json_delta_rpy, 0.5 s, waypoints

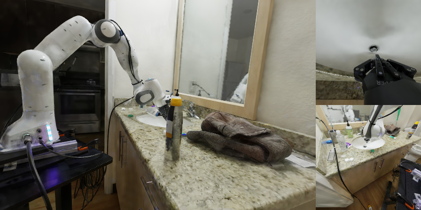R 647 -303 -51, 44 -23 -87, 46 89 -1, 0. Camera -241 -822 242, 80 58 -15, 59 -80 5

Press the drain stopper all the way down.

{"arm": {"position": {"x": 10.9, "y": -7.6, "z": -6.8}, "rotation": {"roll": -0.5, "pitch": -1.7, "yaw": -0.1}}}
